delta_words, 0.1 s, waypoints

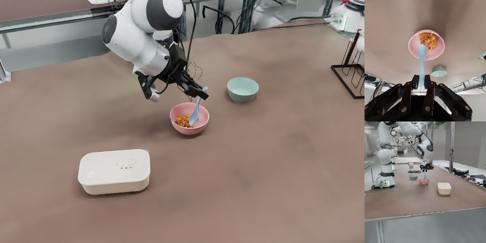R 61 634 853, 67 71 24, -33 0 94, 16. Camera 791, 0 66 75, 100 0 0

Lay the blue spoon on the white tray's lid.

R up 8 tipaway 0 close 16
